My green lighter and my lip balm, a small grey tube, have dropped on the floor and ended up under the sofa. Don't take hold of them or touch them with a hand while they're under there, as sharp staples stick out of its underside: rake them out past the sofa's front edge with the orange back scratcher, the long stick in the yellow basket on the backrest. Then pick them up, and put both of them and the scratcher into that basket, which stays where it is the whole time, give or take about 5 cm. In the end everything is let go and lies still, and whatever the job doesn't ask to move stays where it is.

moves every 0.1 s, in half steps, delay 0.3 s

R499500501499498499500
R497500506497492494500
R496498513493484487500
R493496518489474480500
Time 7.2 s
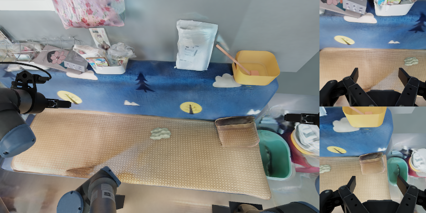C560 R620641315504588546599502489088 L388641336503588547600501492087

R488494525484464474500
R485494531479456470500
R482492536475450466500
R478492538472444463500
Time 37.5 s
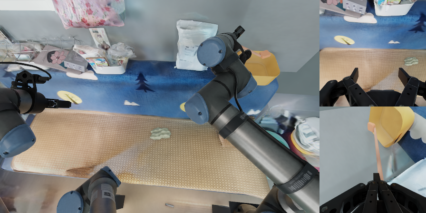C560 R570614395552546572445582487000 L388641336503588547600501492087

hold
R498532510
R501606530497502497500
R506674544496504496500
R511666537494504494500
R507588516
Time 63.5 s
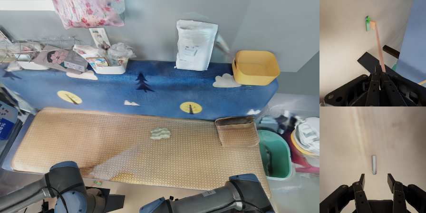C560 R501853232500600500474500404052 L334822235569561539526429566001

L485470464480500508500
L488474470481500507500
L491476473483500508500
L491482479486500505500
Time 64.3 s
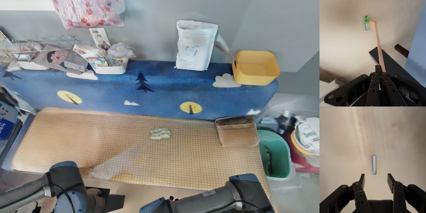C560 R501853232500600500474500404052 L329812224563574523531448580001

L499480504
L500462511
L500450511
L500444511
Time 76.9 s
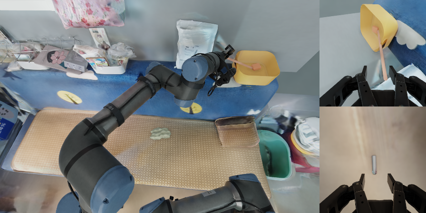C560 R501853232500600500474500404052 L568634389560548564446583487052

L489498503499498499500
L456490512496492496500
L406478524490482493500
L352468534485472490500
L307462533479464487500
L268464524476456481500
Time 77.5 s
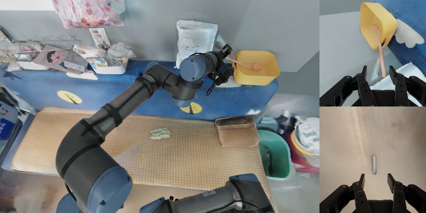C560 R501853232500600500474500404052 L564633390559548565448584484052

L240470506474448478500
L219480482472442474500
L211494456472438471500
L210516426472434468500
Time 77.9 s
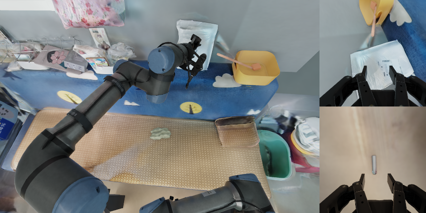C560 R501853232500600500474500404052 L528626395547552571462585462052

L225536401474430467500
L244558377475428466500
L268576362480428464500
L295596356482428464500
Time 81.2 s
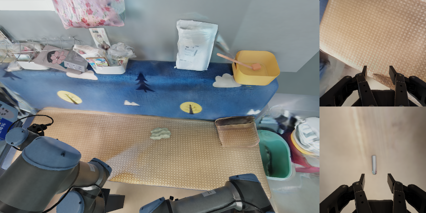C560 R501853232500600500474500404052 L325733308483598508591512540052

L492640333494448465500
L516626355496452467500
L529608380498458472500
L533586407499466476500
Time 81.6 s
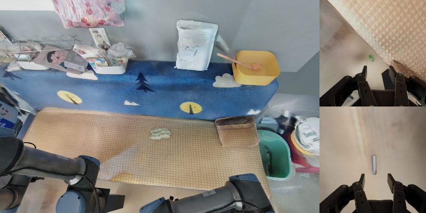C560 R501853232500600500474500404052 L313762275508600496571497571052

L528562434500476483500
L521538461502486490500
L510516485501494496500
L504504496
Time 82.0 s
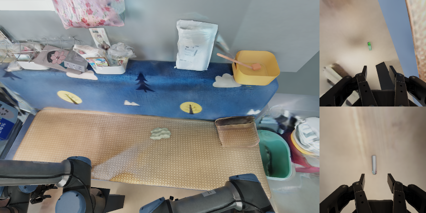C560 R501853232500600500474500404052 L317781254526597499549488586052

hold
hold
hold
L499506499
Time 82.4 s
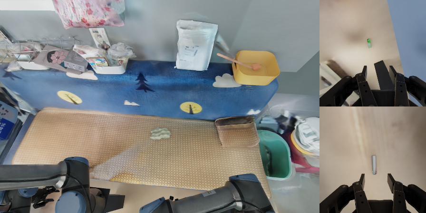C560 R501853232500600500474500404052 L319784250529596501545486588052

L490526496
L482554490497498503500
L475584485497496506500
L476608481497494506500
L481628483498492507500
L492644483498492507500
L507654487498492507500
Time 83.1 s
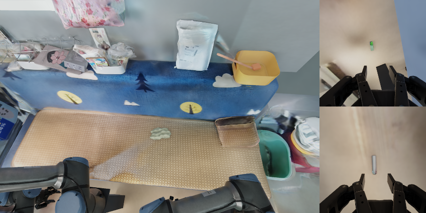C560 R501853232500600500474500404052 L316795248527596500544488589052

L521658491498492507500
L537652498498492507500
L547640502498492507500
L554620507497494506500
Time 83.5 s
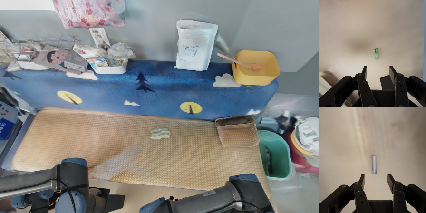C560 R501853232500600500474500404052 L315821245522598500540491591052

L552600508497494506500
L545574509
L531546506
L514520503
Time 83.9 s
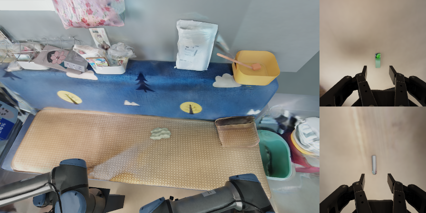C560 R501853232500600500474500404052 L323846246518598500537494593052

L503506500
hold
hold
hold
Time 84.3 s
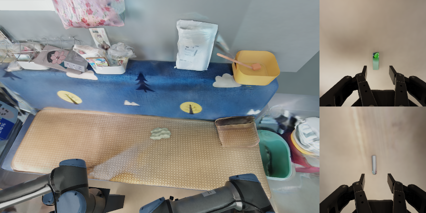C560 R501853232500600500474500404052 L328853247517599499536494593052

L501526499
L509586497
L518640499
L523632500500498500500
L516570502
L506518500
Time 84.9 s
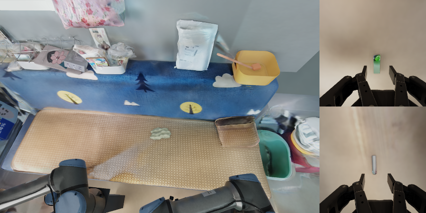C560 R501853232500600500474500404052 L328863246517599499536494593052

hold
hold
hold
R497528500499498499500
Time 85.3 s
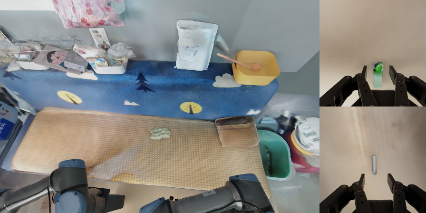C560 R501853232500600500474500404052 L331875247517599500535494594052

R499586501499496499500
R504638504500492500500
R511628506500494500500
R510568504
R504518501
hold
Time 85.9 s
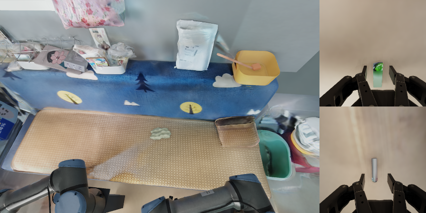C560 R501869232500600500477500403052 L331875247517599500535494594052

hold
hold
R500502500500500500460 L500500500500500500460
R500500500500500500460 L500500500500500500460
R500500500500500500460 L500500500500500500460
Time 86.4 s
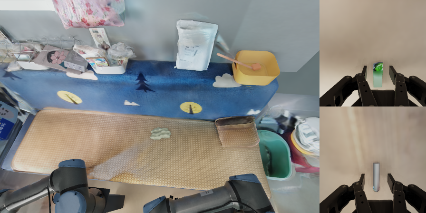C560 R502874233500600500477500403052 L331875247517599500535494594052

R500500500500500500463 L500500500500500500465
R500500500500500500478 L500500500500500500479
R500500500500500500486 L500500500500500500479
R500500500500500500486 L500500500500500500479
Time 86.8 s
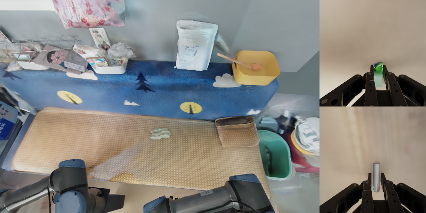C560 R502874233500600500477500403014 L331875247517599500535494594021

R500500500500500500486
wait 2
R500488500 L499490496499498499490
R500476500 L497478491499496496490
R497442500 L496446482499492490490
R496418499 L495424477499488487490
R496388499 L498394474498486483490
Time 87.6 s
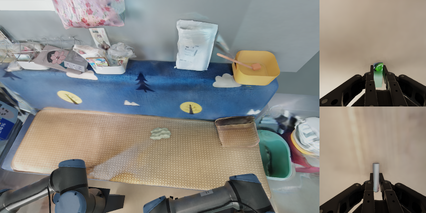C560 R502873233500600500477500403014 L331874246517599499534495594021

R497376497 L502382476496486482490
R497368497 L507370482496486482490
R499368499 L512372486496486482490
R503368500 L518372496498488483490
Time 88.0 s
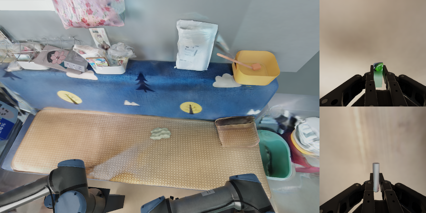C560 R502855233500600500477500403014 L330856242527596500525493596021

R503368500 L523374500496490484490
R506370503 L531374509495492486490
R507370504 L534374515493494484490
R511370509 L538378522493496484490
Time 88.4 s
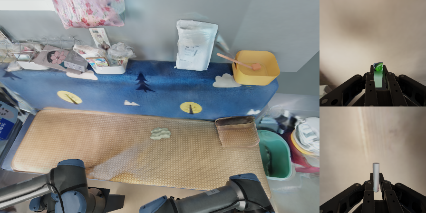C560 R503831233500600500477500403014 L333833240538593501517492598021

R515370513 L542380526492498486490
R519372520 L547384532492500489490
R525374526 L550384535490500490490
R530378535 L553390541489502491490
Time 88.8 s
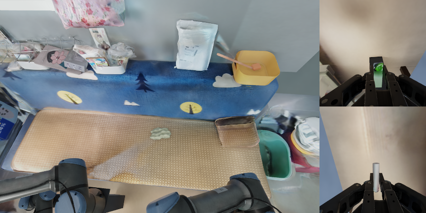C560 R505808234500600500477500403014 L340810244547588498513495599021

R533380540 L556392546487506493490
R537386550 L561398552487510496490
R540390556 L563400554486512497490
R545398565 L564406558484514501490
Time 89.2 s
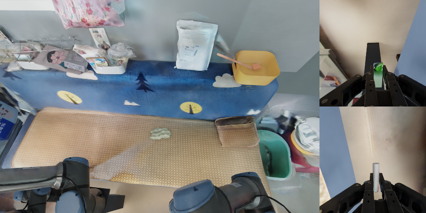C560 R510788239500600500477500403014 L348792250551586493513500599021

R548400567 L562408562484516504490
R551404573 L561414569486522508490
R549406575 L558416575486524511490
R551410579 L552422586488528517490
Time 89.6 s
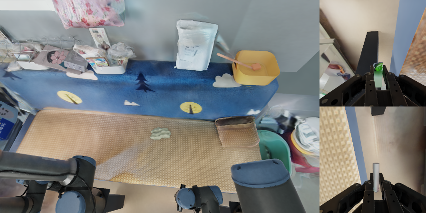C560 R518768250500600500477500403014 L360774260551584481521509597021

R549412580 L545422590491526520490
R552414583501504501490 L542426596498526521490
R552414583501506501490 L542426596500524520490
R553416585500510500490 L546430597504522518490
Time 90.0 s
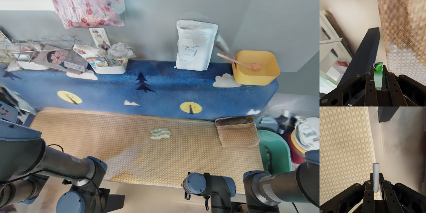C560 R529750265500600500477500403014 L371757277538586466536520591021

R553416585500510500490 L550428596504520516490
R553418585500514500490 L556428593508518514490
R553418585501516501490 L558428592508516514490
R555418586500520500490 L563430586510514510490
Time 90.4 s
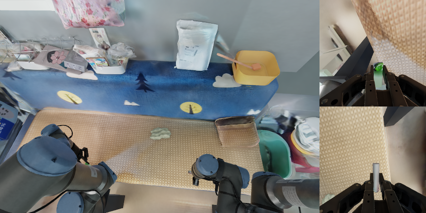C560 R537736279500600500473500404014 L378745292524589462545524586021

R556418587500520500490 L568428585510514510490
R556418587500522500490 L573426579510512507490
R558420586501524501490 L576426577510510507490
R558420586501528501490 L581426570510508504490
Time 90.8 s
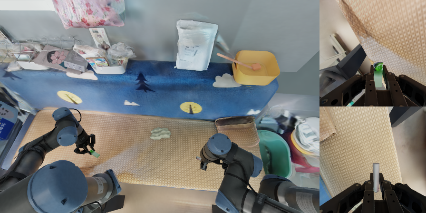C560 R548721294500600500463500407014 L389732308513593466551523583021

R558422586500528500490 L585426568511510503490
R556422585500530500490 L586426561511508503490
R558422586500530500490 L591426560510508502490
R559422585500532500490 L592428553508506500490
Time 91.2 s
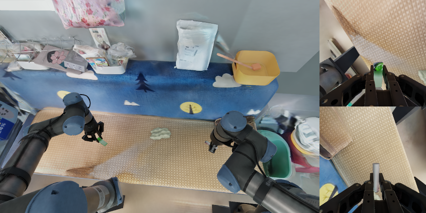C560 R558707310500600500449500414014 L403718322507595471555520581021

R559422585500532500490 L595428550508506500490
R559422585500534500490 L598426544510504499490
R560422586500536500490 L600426543510502499490
R562422585500536500490 L600426537509502497490
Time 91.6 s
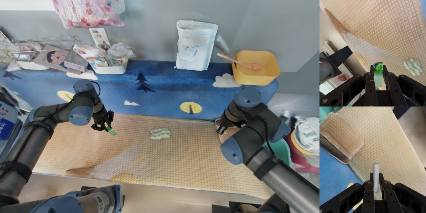C560 R569692326500600500433500426014 L419705333505597477559515579021

R562422582500536500490 L601428536506502497490
R562422582500536500490 L604426530507502496490
R563424583500536500490 L604428530507500496490
R563424583500536500490 L604428525506500494490
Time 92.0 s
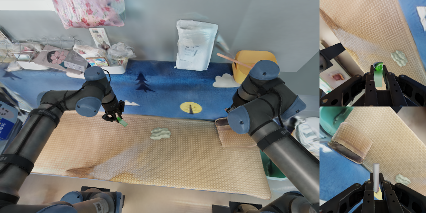C560 R580678341500600500418500442014 L437691340506598483560510579021

R563424583500536500490 L606428523504500496490
R563424580500536500490 L606428518504500493490
R566424581500534500490 L607428516504498493490
R566426581500534500490 L609428515503496492490
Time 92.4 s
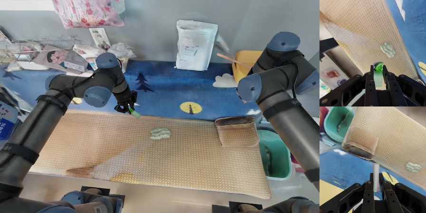C560 R591663356500600500407500463014 L456677346509599488560505580021

R568426582500534500490 L610428514503496494490
R548446559500524500490 L578450509
R532468536500514500490 L545474504500498497490
R517484517500508500490 L520490500
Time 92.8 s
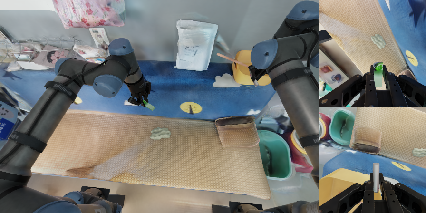C560 R605648373500600500401500486014 L478662349514599491559499581021

R518482522500510500490 L523488500
R517480520500508500490 L523488500
R518480522500508500490 L524490502501500499490
R518482519500508500490 L523490503
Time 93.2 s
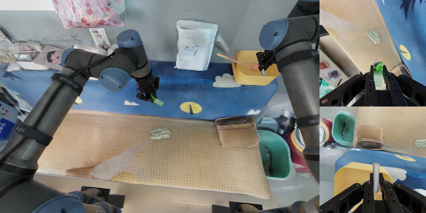C560 R610642379500600500400500494014 L485657350516598491558498582021

R517484520500508500490 L521488502500498497490
R511490512 L516492502
R510490513500504500490 L510496499
R511490512500504500490 L508500500
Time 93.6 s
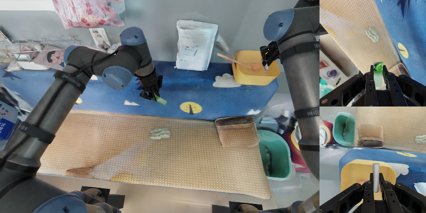C560 R613639382500600500400500499014 L488655350516598492557497582021

R512486516500506500490 L508498500
R512488513 L507498502
R511490512500506500490 L507498502
R510492510 L506498500
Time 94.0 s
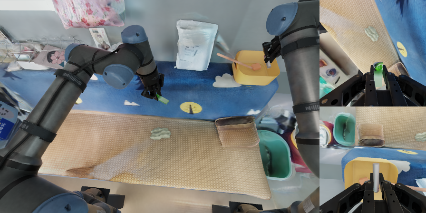C560 R615637384500600500400500501014 L490654350517598492557497582021

R508492509 L507500499
R507492510500502500490 L506500500
R508494509500504500490 L506500500
R505494509 L506500500
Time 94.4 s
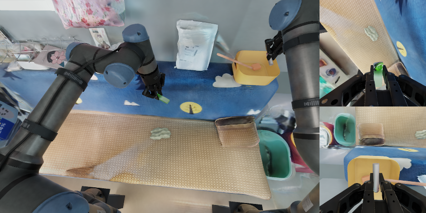C560 R617635386500600500400500504014 L491654350517598492557497582021

R506494506 L506500500
R504496507500502500490 L506500500
R506496506 L503500500
R504498504 L504500499
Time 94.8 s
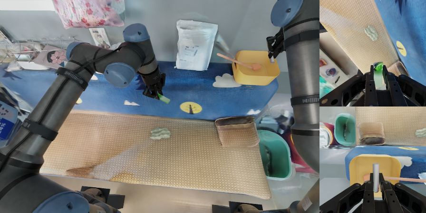C560 R618634388500600500400500506014 L491653350517598492557497582021

R503498503
R503498503499502501490
R504498504
R504498504
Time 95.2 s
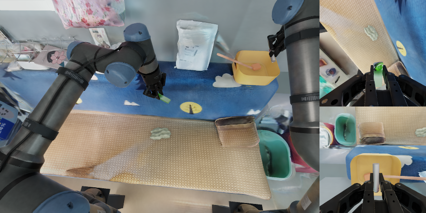C560 R619633388500600500400500507014 L492653350517598492557497582021

R503498503
R503498503
R503498503499502499490
R503498506
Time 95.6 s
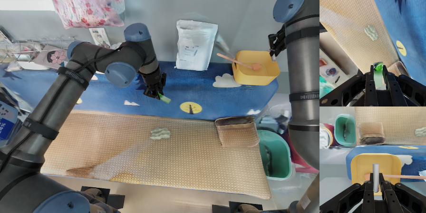C560 R619632389499600500400499508014 L492653350517598492557497582021

R503496506
R503498506
R503498503
R503498503500502500490
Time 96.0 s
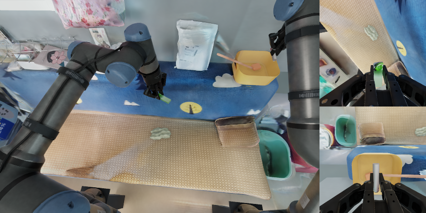C560 R620632389500600499400500509014 L492653350517598492557497582021

hold
hold
hold
hold
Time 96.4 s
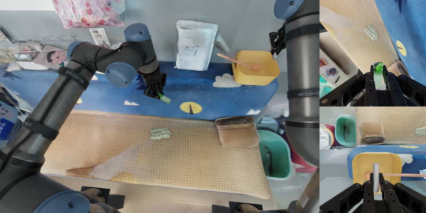C560 R620631390500600499400500509014 L492653350517598492557497582021

R501510504
R504534513
R505568523
R505596526
R507620521
